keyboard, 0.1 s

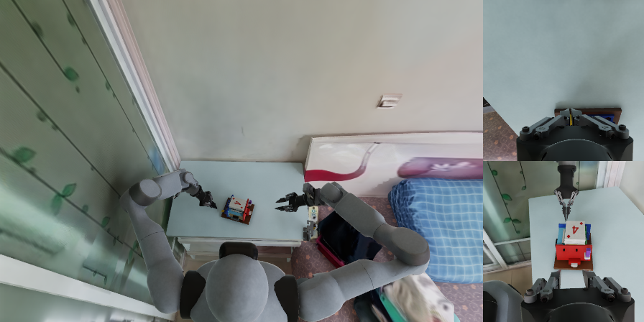R 157 1186 541, -72 68 15, 22 1 98, 35. L -168 1354 603, 51 84 -16, 29 0 96, 4. Camera 1396, -1 83 56, 100 2 0

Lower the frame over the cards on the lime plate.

R> d6 f1 x1 L> x1
